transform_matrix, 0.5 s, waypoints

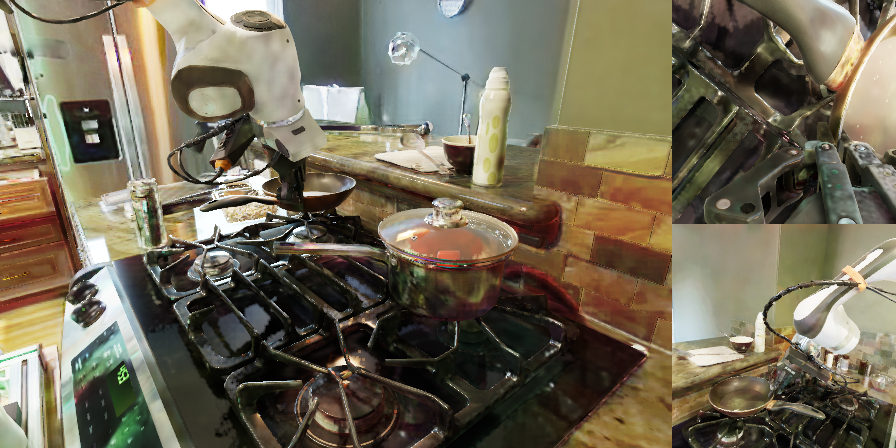R 537 126 137, 34 34 -88, 62 62 48, 5. Camera 179 -530 377, 52 77 -36, 83 -56 -2
matrix: -0.711 0.618 0.337 0.537 0.703 0.623 0.343 0.126 0.002 0.480 -0.877 0.137; gripper: 0.005

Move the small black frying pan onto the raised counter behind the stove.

matrix: -0.683 0.638 0.356 0.575 0.730 0.593 0.338 0.187 0.005 0.491 -0.871 0.229; gripper: 0.000
